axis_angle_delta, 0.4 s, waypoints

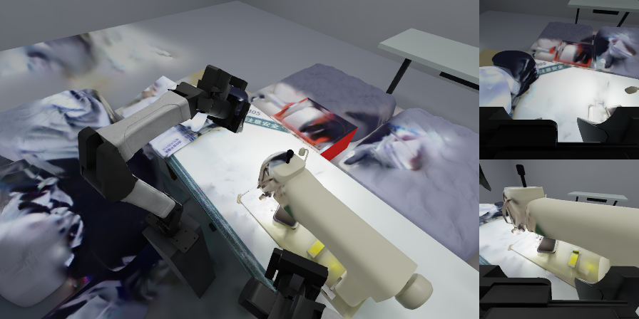R 109 -21 289, 90 20 -38, 22 -97 0, 74. L 338 366 417, 75 0 -66, 0 -100 -1, 74. Camera -118 -3 922, 53 38 -76, 60 -80 1

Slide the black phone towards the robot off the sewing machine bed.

right position: 0.9 1.1 -1.4; rotation: -0.16 -0.68 -0.72 3.5
left position: 0.0 0.0 0.0
